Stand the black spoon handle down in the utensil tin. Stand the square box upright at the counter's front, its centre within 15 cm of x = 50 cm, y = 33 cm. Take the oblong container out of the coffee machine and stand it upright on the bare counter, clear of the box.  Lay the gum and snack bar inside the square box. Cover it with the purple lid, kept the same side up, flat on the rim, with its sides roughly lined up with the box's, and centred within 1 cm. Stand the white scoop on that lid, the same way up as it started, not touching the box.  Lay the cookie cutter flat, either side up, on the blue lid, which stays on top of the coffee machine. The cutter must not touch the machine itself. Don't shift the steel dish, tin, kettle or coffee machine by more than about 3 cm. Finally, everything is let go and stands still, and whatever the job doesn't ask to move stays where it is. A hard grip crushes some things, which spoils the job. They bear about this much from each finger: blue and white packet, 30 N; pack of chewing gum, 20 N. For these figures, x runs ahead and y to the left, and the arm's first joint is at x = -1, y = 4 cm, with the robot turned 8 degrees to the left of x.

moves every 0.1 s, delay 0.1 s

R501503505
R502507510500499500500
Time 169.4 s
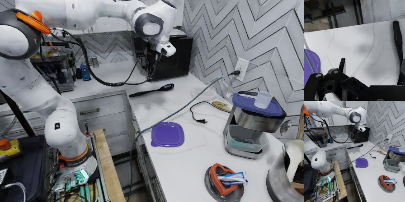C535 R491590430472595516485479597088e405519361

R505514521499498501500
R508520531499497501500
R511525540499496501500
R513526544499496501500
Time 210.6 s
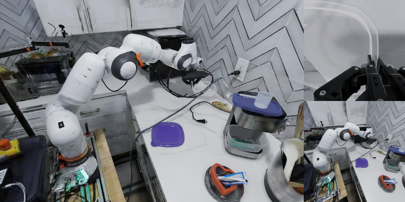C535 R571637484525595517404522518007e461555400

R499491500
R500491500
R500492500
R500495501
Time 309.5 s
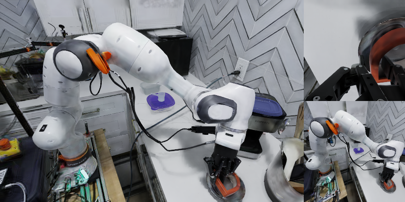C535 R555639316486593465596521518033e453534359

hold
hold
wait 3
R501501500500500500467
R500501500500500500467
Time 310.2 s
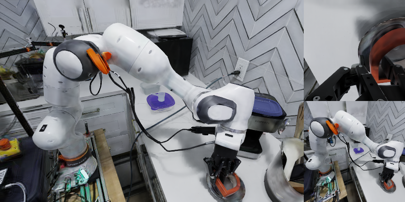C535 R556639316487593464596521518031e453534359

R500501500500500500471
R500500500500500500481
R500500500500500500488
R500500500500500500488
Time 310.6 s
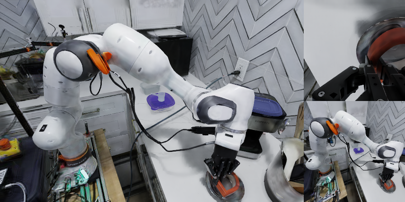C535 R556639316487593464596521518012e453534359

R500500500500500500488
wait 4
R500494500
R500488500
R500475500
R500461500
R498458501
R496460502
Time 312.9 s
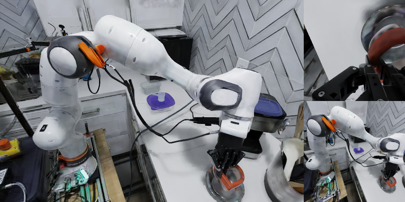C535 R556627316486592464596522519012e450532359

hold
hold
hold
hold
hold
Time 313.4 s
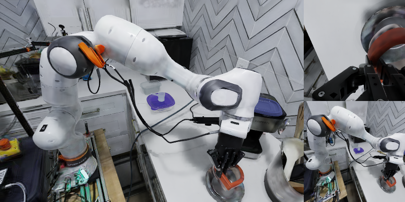C535 R556627316486592464596522519012e450532359

hold
R500496504501497499490
R499491508501494499490
R499480518501487498490
R497471528501481496490
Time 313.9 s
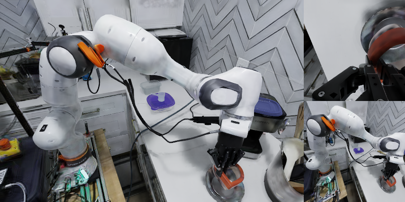C535 R556626317487593464595522522012e449531359

R495465535501475495490
R492462538501472495490
R490461536500471495490
R490462534500471495490
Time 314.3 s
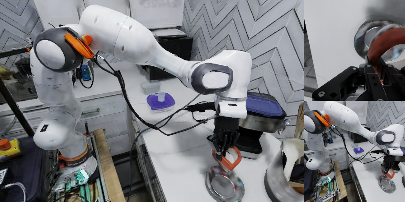C535 R557615327498594466588518543012e441527360

R491464533500471494490
R492466532500471494490
R493473527500476495490
R493480522500480496490
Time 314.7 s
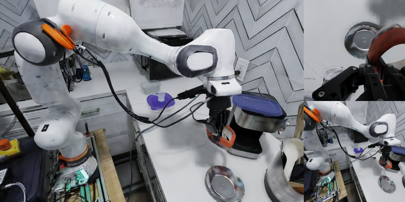C535 R555603337511594468573514566012e429523361

R495485518501484497490
R498488517501485497490
R501482522502482496490
R504475529502477496490
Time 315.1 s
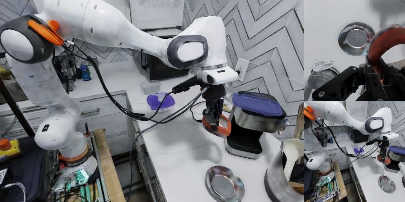C535 R554597342517594471561513578012e422521361

R508468534503474496490
R511464536503472496490
R519462536503472496490
R526461534503472496490
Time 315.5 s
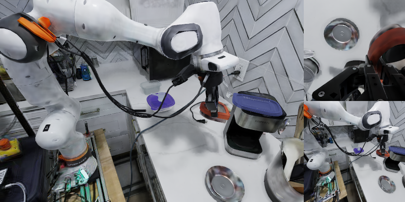C535 R555587352525595480540508591012e418520361

R533465530503474497490
R539469525502476497490
R546476516501481499490
R553483510501484500490
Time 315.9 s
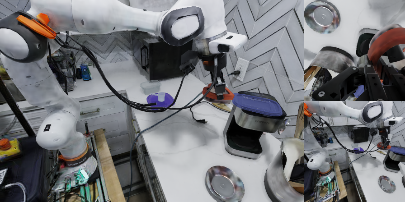C535 R562576362533594492514503599012e420520361

R558491501500489500490
R562496495499493500490
R563501490499497500490
R563503487
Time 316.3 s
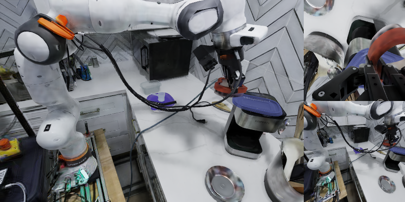C535 R574572363534594498502502600012e432523363

R560503485
R555503485
R548502487
R540505489
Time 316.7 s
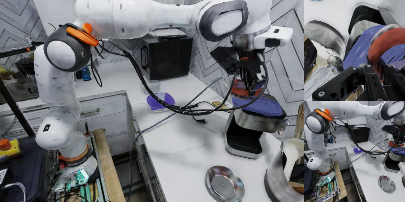C535 R588573360533594498501502600012e446530363

R533508491
R527509492
R521508493
R515508494
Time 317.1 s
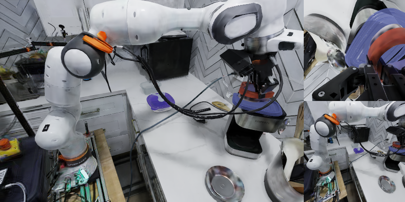C535 R595575359533594498501502600012e454535363

R511509494
R509510495
R508510495
R508512495
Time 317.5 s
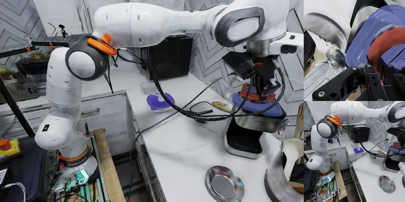C535 R596577359533594497501502600012e456536363

R507510495
R507508495
R507507495
R507506495
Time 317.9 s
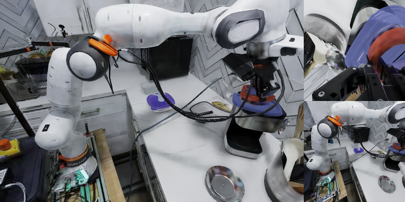C535 R597578359532595497501502600012e456536364

R507506495
R507506495
R506505495
R504504496499500499516
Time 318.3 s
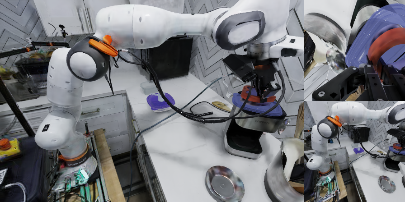C535 R597579358533594497501502600012e456537363

R502501498500500500516
R500500500500500500516
R500499500500500500507
hold
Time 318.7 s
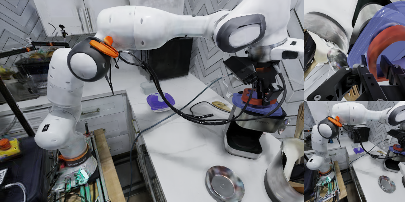C535 R598580357534594497502503600029e457537363

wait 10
R498494501
R497490501
R493478501
R487468501
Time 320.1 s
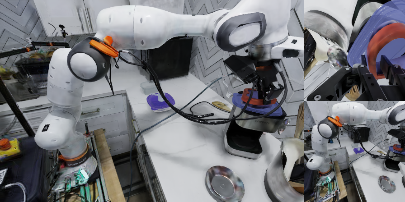C535 R599578357534594497502503600029e457537363

R476461500
R468457500
R462462499500500502540
R460468498499500502540
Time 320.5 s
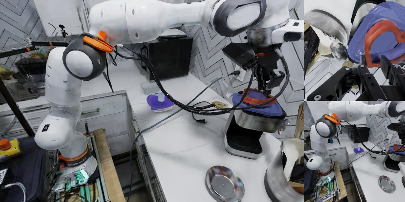C535 R594567358535594498501502600030e454535363

R465480498499500502540
R470491498498501502540
R478500498498501502537
R484505498498501503528
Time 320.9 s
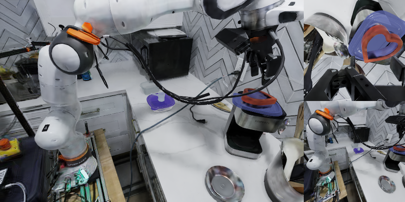C535 R587558358536593499501501600064e448531363

R489507498498501502519
R491507498498501502510
R492506498498501502500
R492505498498501502500
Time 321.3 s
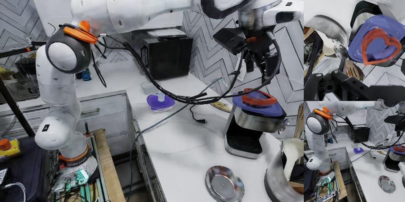C535 R585558358535594499501501600088e446530363

R493503498
R494502499
R496501499
R498500500
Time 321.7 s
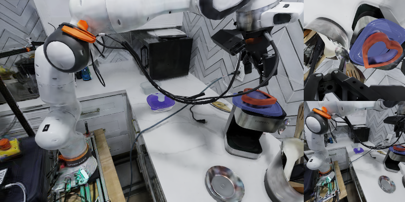C535 R584559358534594497501503600088e445529363

hold
hold
hold
hold
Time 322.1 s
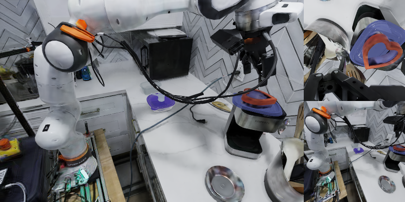C535 R583559357533594497501503600088e444529363

hold
hold
hold
hold
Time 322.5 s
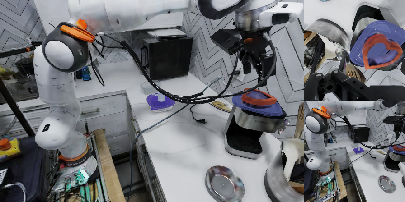C535 R583559358533594497502502600088e444529363

hold
hold
hold
hold
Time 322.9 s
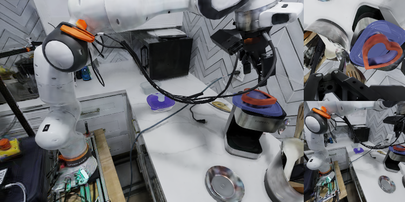C535 R583559358533594497502502600088e444529363

hold
hold
hold
hold
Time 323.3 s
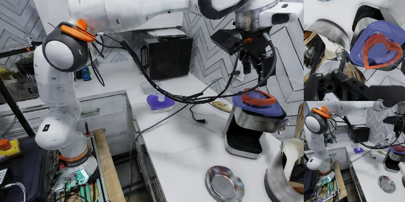C535 R583559358533594497502502600088e444529363

done
